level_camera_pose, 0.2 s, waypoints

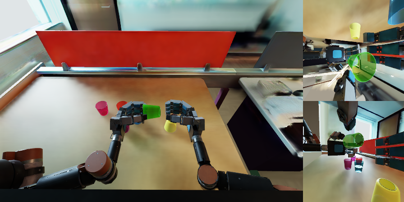R 84 496 406, -100 3 8, -8 -55 -83, 87, tips -100 -51 144, -129 -154 145, -102 -173 142, -74 -188 139. L -33 501 408, 100 3 5, -5 50 86, 48, tips -101 57 140, -114 139 143, -77 138 137, -38 132 120. Base. Head 0 45. Camera 721, 0 71 71, 100 0 0
R521624351400503508492445417087t500500500i500500500m500500500r500500500 L492625352600503505495550586048t500500500i500500500m500500500r500500500 B500500500 E500500

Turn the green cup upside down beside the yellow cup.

R521624351400503508492445417089i500501500m500501500 L492625352600502505495551586045i501499500
